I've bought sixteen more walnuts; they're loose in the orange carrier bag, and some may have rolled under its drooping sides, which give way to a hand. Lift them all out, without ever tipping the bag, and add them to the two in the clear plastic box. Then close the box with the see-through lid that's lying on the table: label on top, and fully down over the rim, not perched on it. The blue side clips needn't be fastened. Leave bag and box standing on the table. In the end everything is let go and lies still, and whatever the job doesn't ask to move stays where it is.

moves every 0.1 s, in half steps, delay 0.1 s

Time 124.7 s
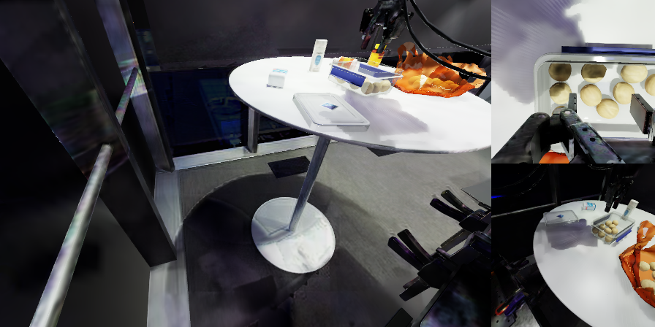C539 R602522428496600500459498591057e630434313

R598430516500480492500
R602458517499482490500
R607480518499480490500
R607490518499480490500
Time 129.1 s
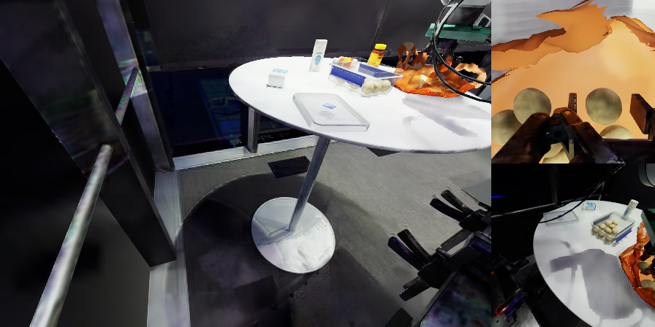C539 R662552436500600500421500561057e648443325

hold
R501500496
R501500496
R501500496
R501500496
R501500496
R501500496
R501500496
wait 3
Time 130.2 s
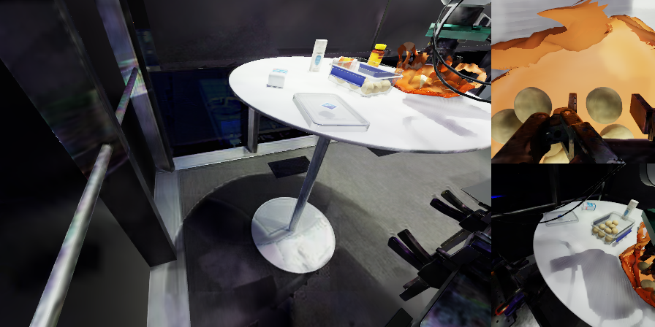C539 R662552436500600499421500561057e648443325

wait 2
R500498500502500499460
R500498500502500499460
R500498500502500499460
R500498500500500500460
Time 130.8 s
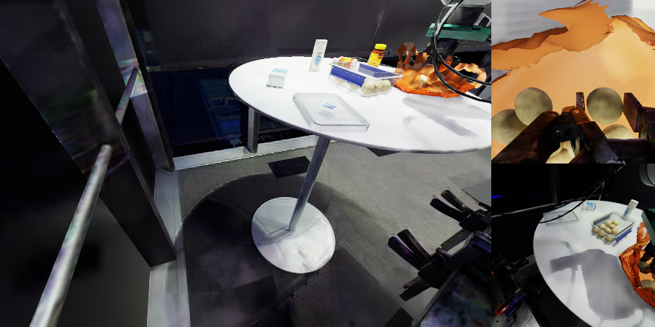C539 R662552436500600499421500561039e648443325

R498498501500500500465
R498498501500500500466
R498498501500500500466
R500498500
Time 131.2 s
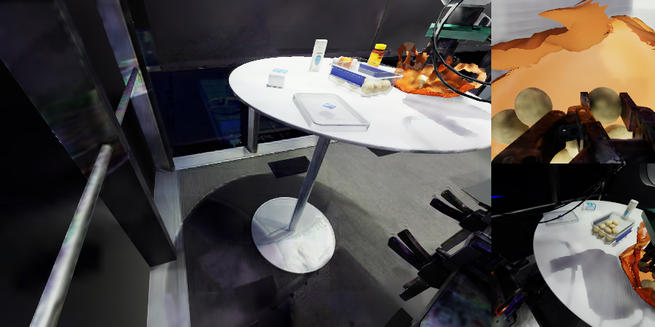C539 R662552436500600499421500561035e648443325

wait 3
R500458500
R499418498
R498376499500504500490
R498348494500510500490
R486340496500518500490
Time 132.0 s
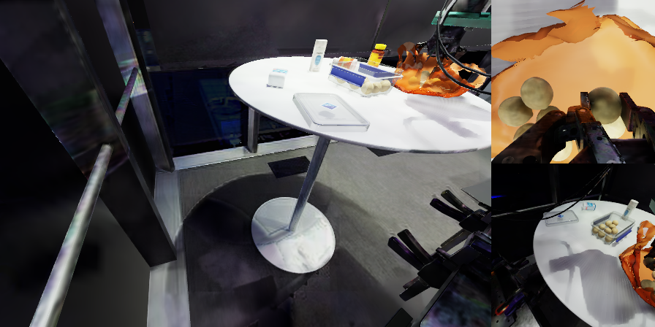C539 R662541437499600500421499561035e648440323

R478344496499524498490
R447364504499528498490
R425384513499532496490
R412424519499532496490
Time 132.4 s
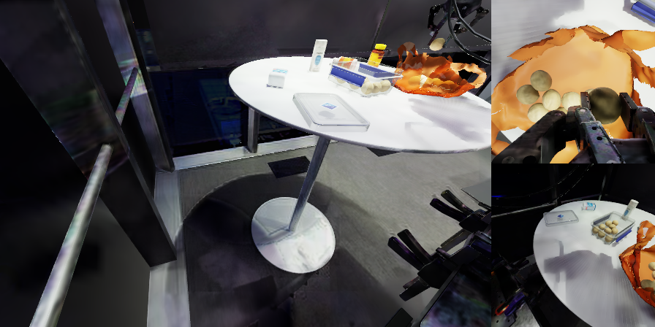C539 R657518437497600501427497568035e647435318

R409456524499530496490
R413480524499530496490
R446496523498522494490
R447506525499522496490
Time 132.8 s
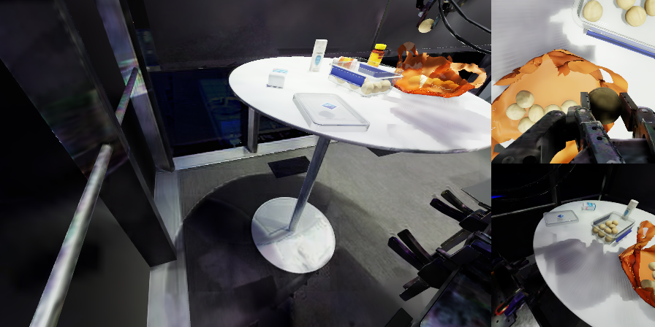C539 R642508439497600502436496577035e643435317

R444510528499524496490
R430510532499526496490
R443508526499520498490
R435514529499520498490
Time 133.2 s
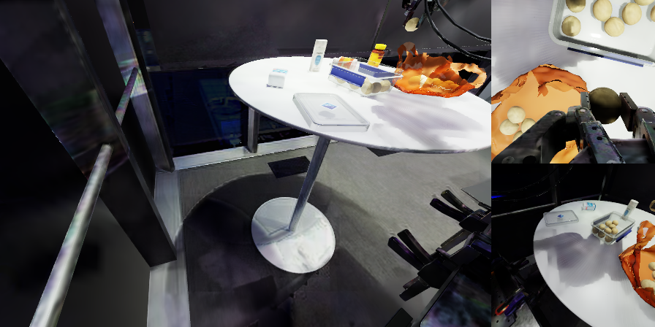C539 R632508441498600503443497582035e639438319

R433522529499522498490
R424526534500526500490
R442524529500520500490
R447542527500520500490
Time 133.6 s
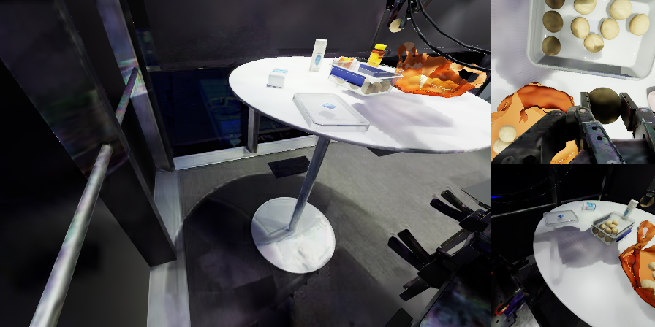C539 R621510443499600503450497587035e636442322

R456560527500520500490
R454574528502522499490
R466560528502518499490
R475570528504514499490
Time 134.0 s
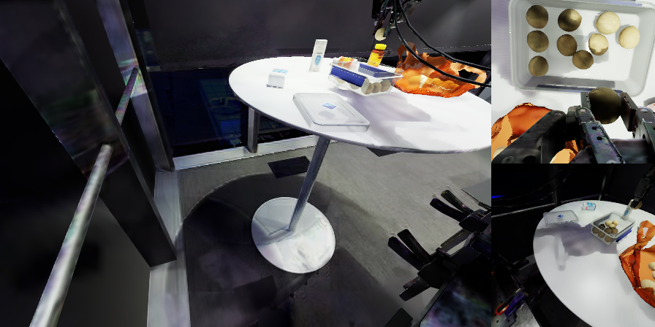C539 R613517445499600502456498590035e632447324

R485578527502512501490
R492586525502512501490
R496576522502512501490
R499570519502510501490
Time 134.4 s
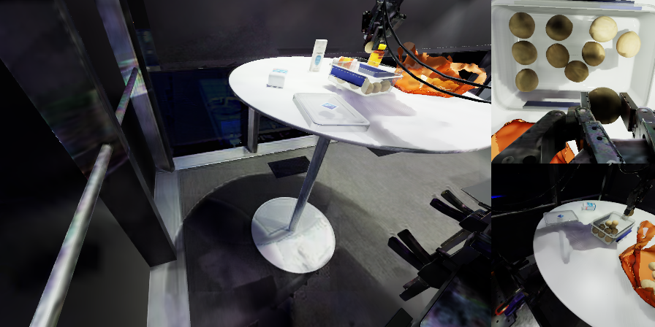C539 R610527447500600502459498591035e630451327

R498562515502508501490
R497554511503506503490
R498550509503506503490
R498544507503506503490
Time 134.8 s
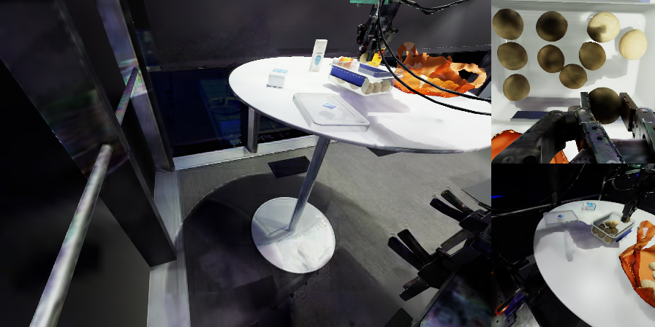C539 R610535448500600502460498592035e630454328

R498538507502506501490
R497534505502506501490
R497532505502506501490
R498532507503506503490
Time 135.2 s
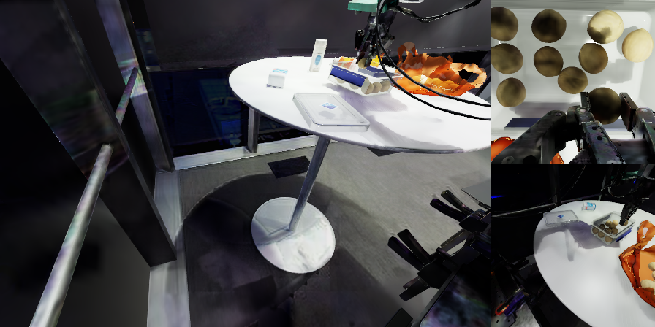C539 R610539448500600502461498592035e629455329

R498532507503506503490
R498528507501506504490
R497522505
R497516505
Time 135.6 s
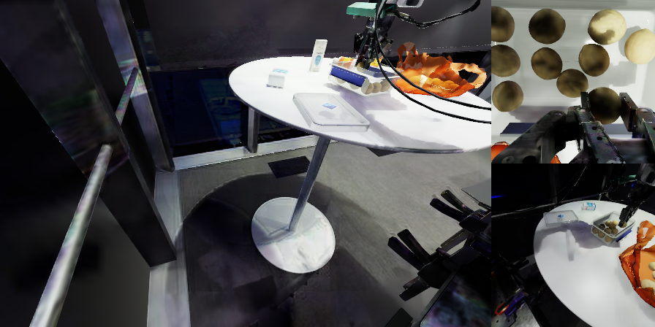C539 R610542448500600502461498592035e629456329

R498512507
R498512507
R498512507
R500512506
R502508506
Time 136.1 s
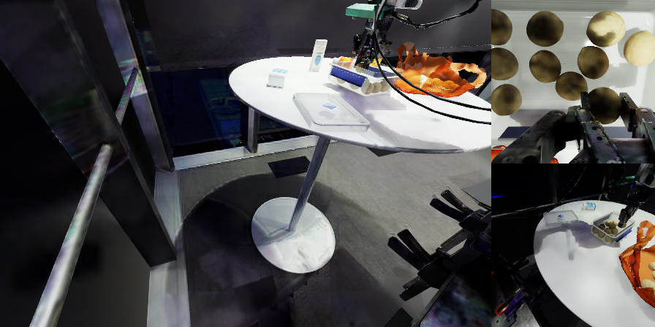C539 R610543448500600503462497592035e629456329

R503504503
hold
hold
hold
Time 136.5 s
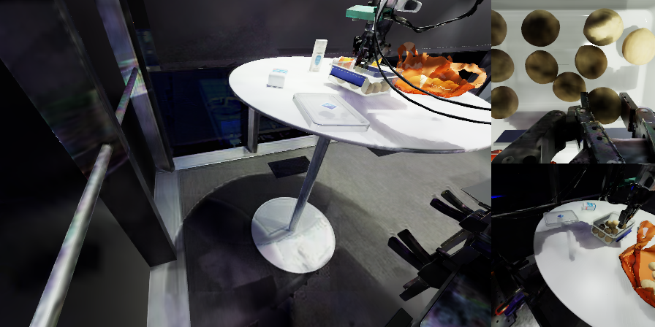C539 R610544449498600503463497593035e630457330

hold
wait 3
R502498499501498498523
R502498499501498498523
R502498499501498498523
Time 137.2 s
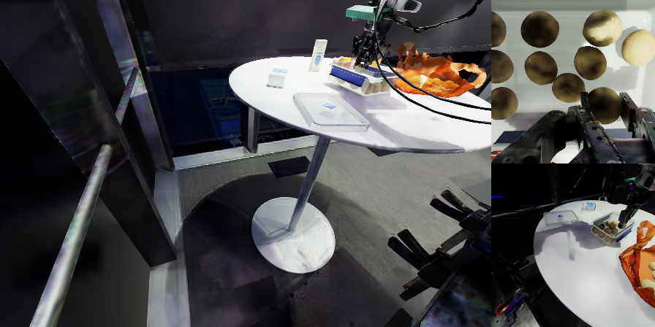C539 R610544449498600503463496593038e630457330

R501498498499498498516
R501498498499498498506
R503498497
R503498497
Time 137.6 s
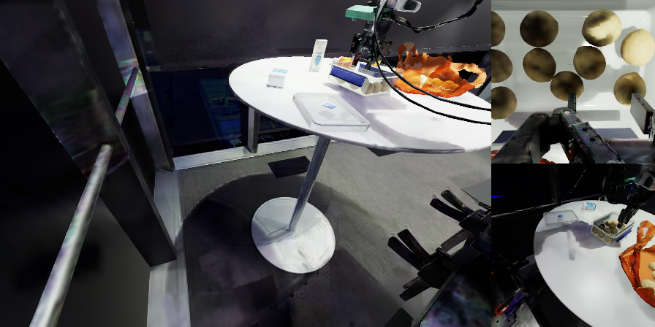C539 R610544449499600504463496593057e630457330

hold
hold
hold
hold
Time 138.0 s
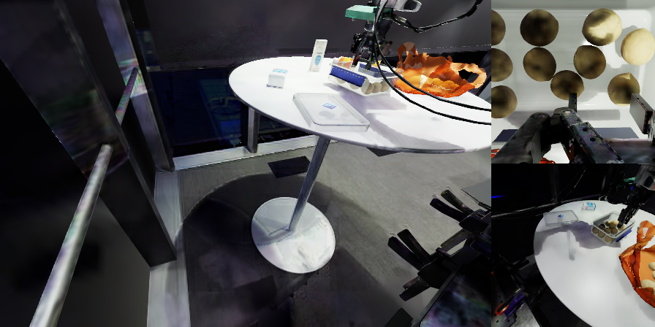C539 R610544449499600504463496593057e630457330

hold
R501460496
R502418493
R506374490500504500500
R510346491501510502500
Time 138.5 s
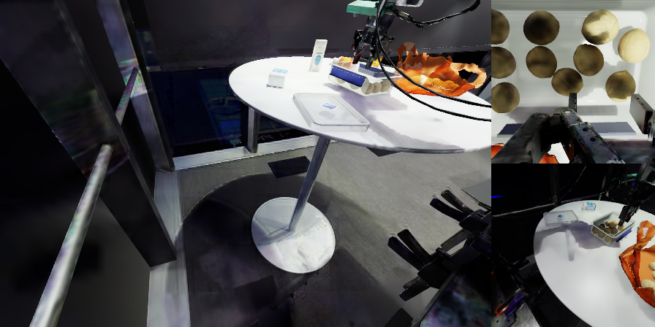C539 R610538449499600504462496593057e630455329

R538346487503518503500
R562358485503524503500
R582404483503526503500
R593444478502526506500
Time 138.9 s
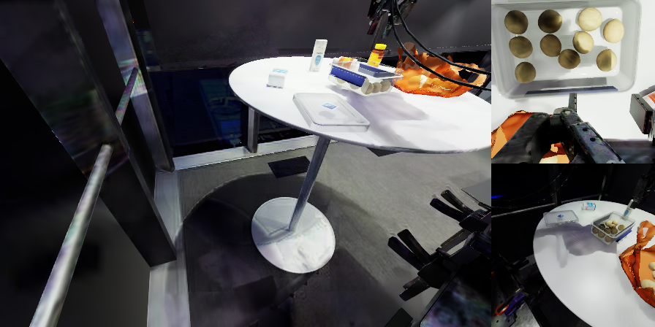C539 R615515448498600507468492594057e633446324

R595474475500526506500
R567494479500520506500
R564502484502520508500
R565504486504520507500
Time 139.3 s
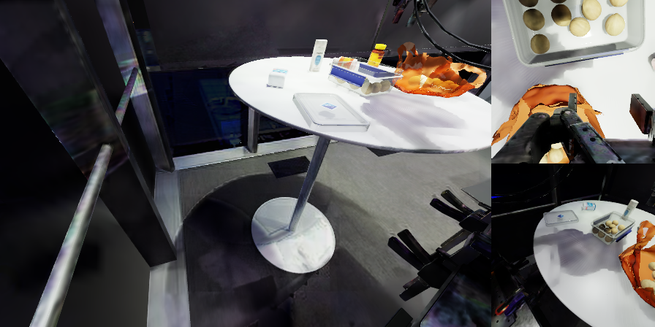C539 R629508446498600508478492597057e638440320

R577506485507522509500
R561504487505520509500
R563504486505520511500
R565504488507522510500
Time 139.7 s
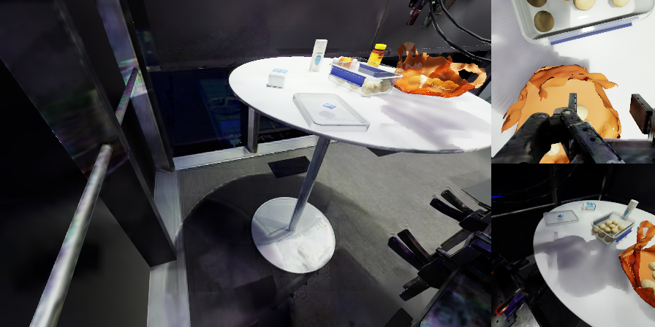C539 R641509444499600509485491598057e641436317

R574506490508524512500
R558506492507520510500
R557520494508520512500
R556534499507520510500
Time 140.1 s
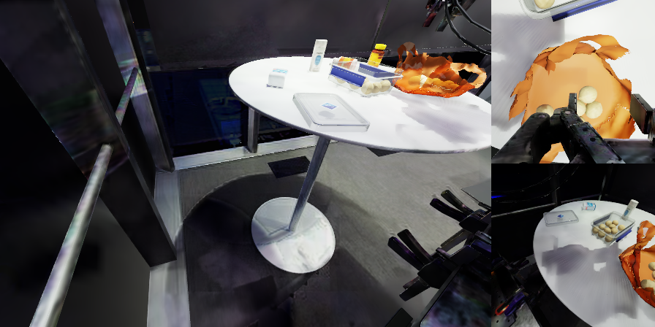C539 R653510442498599511494489599057e644433315

R563546501507522510500
R549538503507518510500
R536552509507518510500
R521566515507516510500
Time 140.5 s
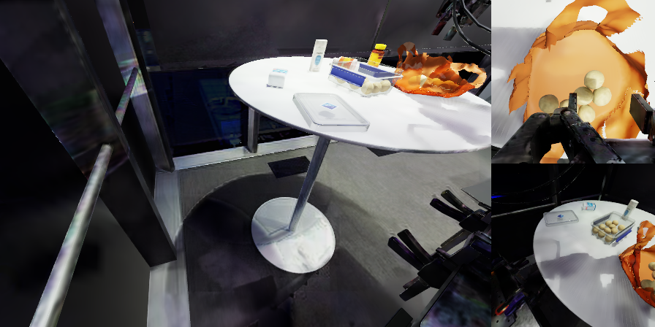C539 R662516441497599513502487599057e646432315

R518582520508518508500
R512570521506514507500
R506578527506514507500
R499582532506512507500
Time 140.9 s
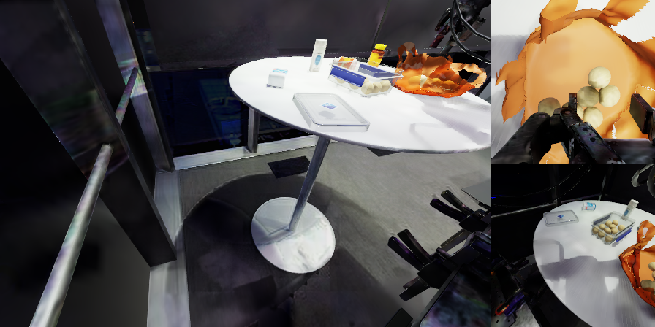C539 R665525441496599515507486599057e647433316

R496590537506512507500
R495578533506512507500
R493572533505510505500
R493562533505508505500
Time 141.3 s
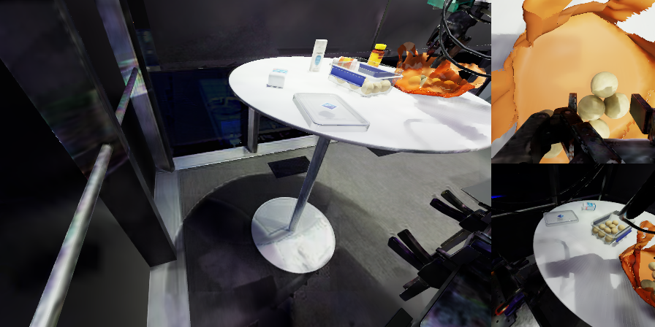C539 R665537442496599515510485598057e646437319

R492554531506508507500
R494548531506506507500
R496540530504506507500
R497534528504506505500
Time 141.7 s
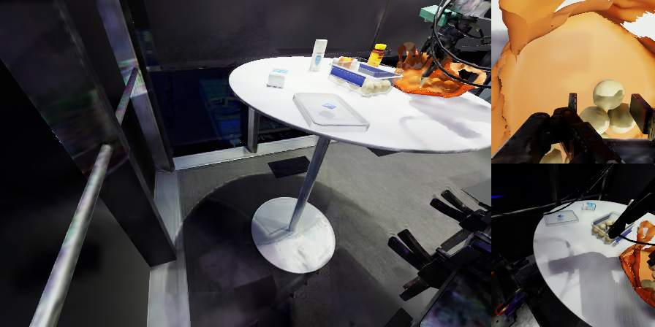C539 R664544443496599516511485598057e645440322

R496530530505506505500
R497526532506504507500
R495528533506504507500
R497528532506504507500
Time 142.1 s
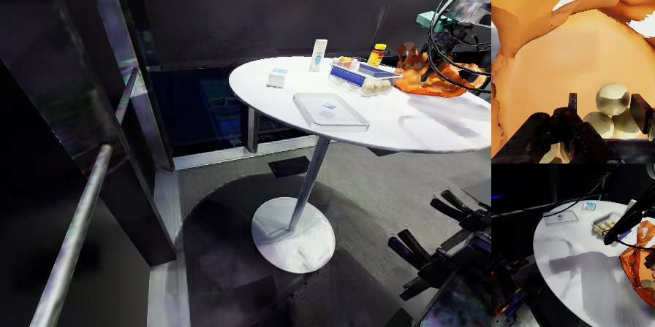C539 R664547443496599515511485598057e645442323

R497524532505504505500
R499518532505504505500
R498512530505504505500
R498510530504504507500
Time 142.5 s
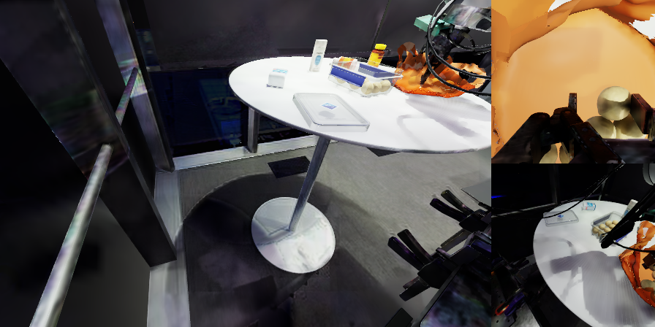C539 R664549444496599516511485598057e645443324

R497508528504504507500
R497508528504504507500
R499508525504502505500
R499508517
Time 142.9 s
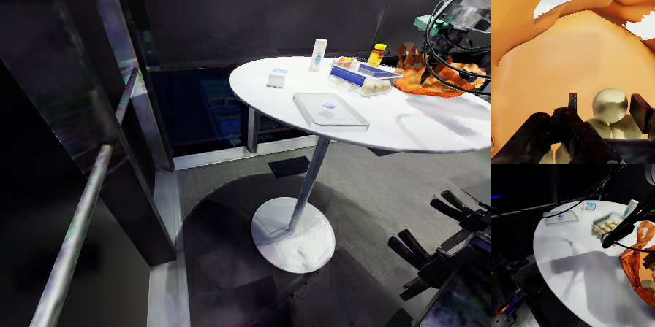C539 R664550446494598517513484598057e646444325

R499504511
R499500504
hold
R499496498
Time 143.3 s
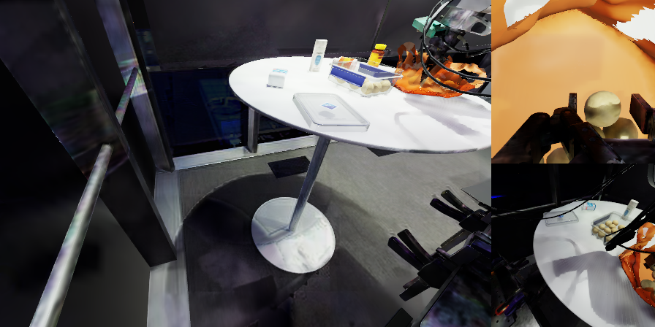C539 R664551448493598518514483598057e646446326

R499498496
R500498494
R500498494
R500498494
R500498494
R498498494
R498498494
R498498494
R498498494
R498498494
R498498494
R498498494
R499498496
R499498496
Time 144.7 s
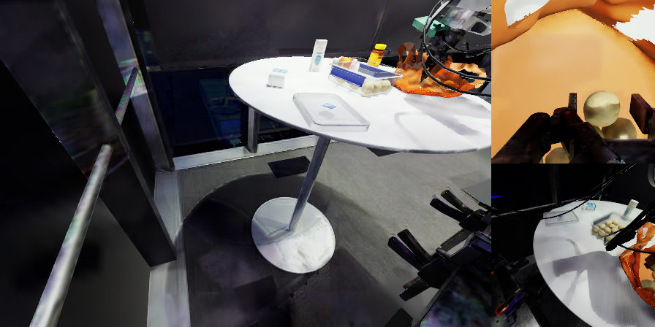C539 R664551448493598518513483598057e646445326

hold
hold
hold
hold
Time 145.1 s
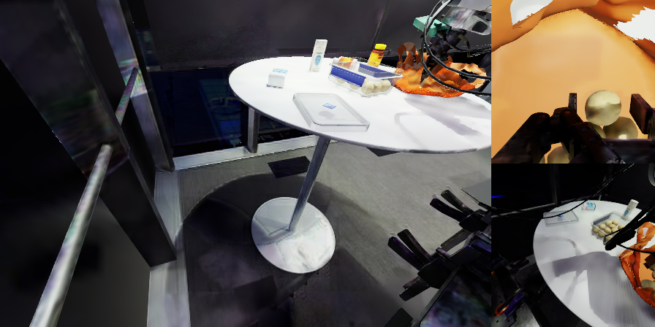C539 R664550447493598518513483598057e646445326

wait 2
R500500500499500498460
R500500500499500498460
R500500500499500498460
R502500501499500498460
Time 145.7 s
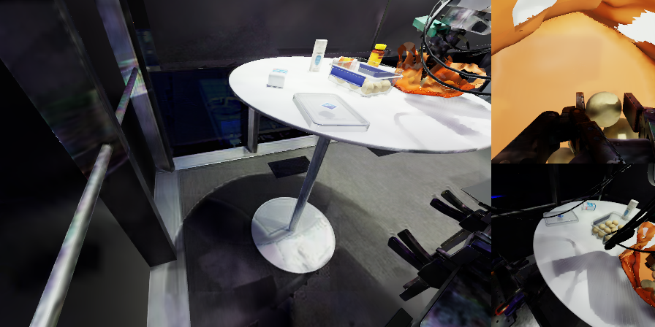C539 R664550447493598518513483598040e646445326

R504500501499502498464
R504500501499502498464
R504500501499502498464
R504500501
